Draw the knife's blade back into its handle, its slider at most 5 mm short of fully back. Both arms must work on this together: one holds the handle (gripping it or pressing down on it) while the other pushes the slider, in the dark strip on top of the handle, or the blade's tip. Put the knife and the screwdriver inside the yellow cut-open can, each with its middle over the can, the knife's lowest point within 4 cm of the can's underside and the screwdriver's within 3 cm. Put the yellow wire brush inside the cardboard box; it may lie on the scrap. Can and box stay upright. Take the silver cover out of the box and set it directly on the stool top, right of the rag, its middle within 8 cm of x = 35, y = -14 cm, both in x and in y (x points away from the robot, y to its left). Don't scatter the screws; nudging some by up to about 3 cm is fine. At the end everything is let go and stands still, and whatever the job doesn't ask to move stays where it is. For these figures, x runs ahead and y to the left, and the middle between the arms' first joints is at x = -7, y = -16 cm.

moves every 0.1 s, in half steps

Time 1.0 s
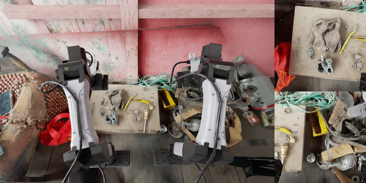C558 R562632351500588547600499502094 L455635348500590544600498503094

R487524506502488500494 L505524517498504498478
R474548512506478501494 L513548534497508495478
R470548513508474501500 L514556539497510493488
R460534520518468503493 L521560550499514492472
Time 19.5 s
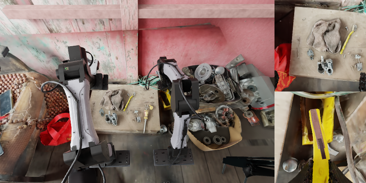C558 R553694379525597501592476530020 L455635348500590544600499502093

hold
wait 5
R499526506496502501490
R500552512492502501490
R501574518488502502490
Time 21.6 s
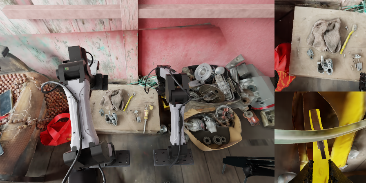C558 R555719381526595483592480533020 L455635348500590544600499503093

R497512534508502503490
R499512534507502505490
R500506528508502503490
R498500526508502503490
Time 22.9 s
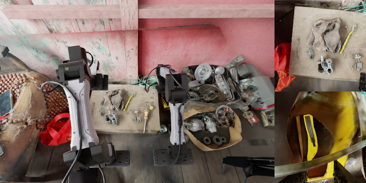C558 R555722386525596486593480531032 L455635348500590544600499503093

hold
hold
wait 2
R495466491506498499500
R492432485510496500500
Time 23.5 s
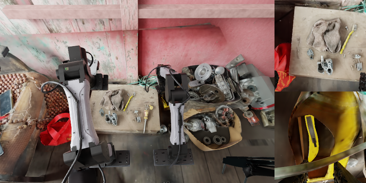C558 R555722385524596486593481531032 L455635348500590544600499503093

R486396473516496501500
R480360473526498504500
R458354459527506510500
R437368439524514516500
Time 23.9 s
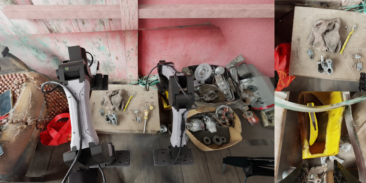C558 R552704381522598497594480528032 L455635348500590544600499503093

R429404426513522518500
R430432416505526521500
R434446415503530523500
R455460428499524516500
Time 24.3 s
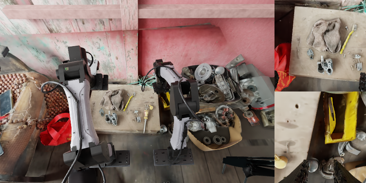C558 R543695374513599501597487519032 L455635348500590544600499503093

R451466427501524516505
R445472425503526519505
R435476413503528521500
R447474441507524517500
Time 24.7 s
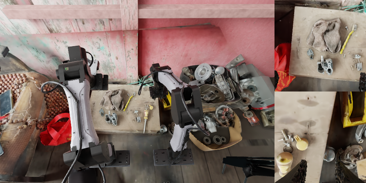C558 R534693361505600499600495508036 L455635348500590544600499503093

R445486449511524520507
R447500451511526520507
R446506445509524520500
R446500457511522518500
